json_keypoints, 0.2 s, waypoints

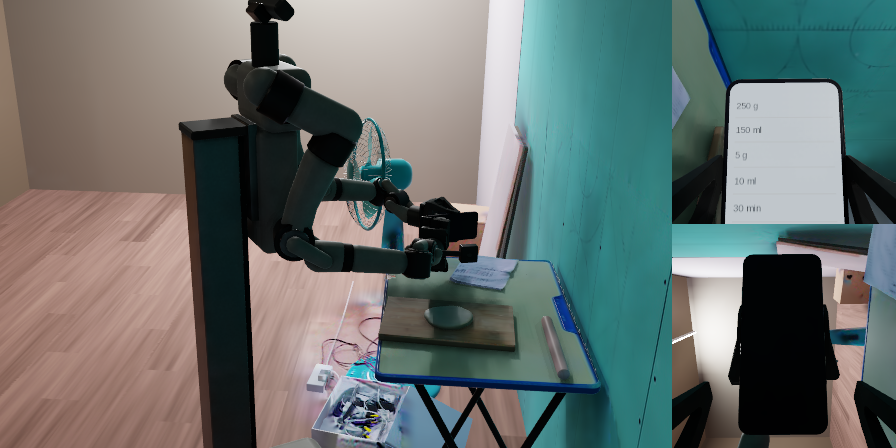R 462 -67 138, 71 70 -1, 0 -1 -100, 90. L 539 -13 137, 42 -91 0, -1 0 100, 76. Base. Camera -560 -1593 835, 40 85 -34, 90 -43 0
{"right": {"points": [376.4, -151.0, 139.1, 462.0, -66.1, 192.7, 461.6, -67.4, 82.8]}, "left": {"points": [488.2, 95.4, 137.0, 538.5, -13.3, 185.3, 539.1, -13.4, 89.5]}, "base": [0.0, 0.0, 0.000]}

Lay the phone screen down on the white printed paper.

{"right": {"points": [376.0, -149.1, 133.9, 462.6, -64.9, 187.1, 460.7, -65.3, 77.1]}, "left": {"points": [491.7, 90.4, 130.7, 543.3, -18.3, 172.1, 542.4, -17.9, 87.1]}}
